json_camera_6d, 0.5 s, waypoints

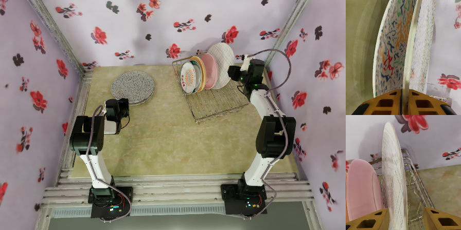R 311 -233 995, -18 -57 80, 97 4 25, 32. L -259 -77 1110, 14 -57 81, 6 -81 -58, 4. Camera 982, -2 -47 -88
{"right": {"position": [0.311, -0.233, 0.995], "rotation": [0.175, -0.820, -0.544, 0.968, 0.044, 0.245], "gripper": 0.032}, "left": {"position": [-0.259, -0.077, 1.110], "rotation": [-0.988, -0.132, 0.082, 0.060, -0.811, -0.582], "gripper": 0.004}}

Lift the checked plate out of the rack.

{"right": {"position": [0.305, -0.247, 1.008], "rotation": [0.166, -0.820, -0.548, 0.967, 0.027, 0.253], "gripper": 0.032}, "left": {"position": [-0.255, -0.076, 1.113], "rotation": [-0.989, -0.120, 0.085, 0.049, -0.812, -0.581], "gripper": 0.000}}
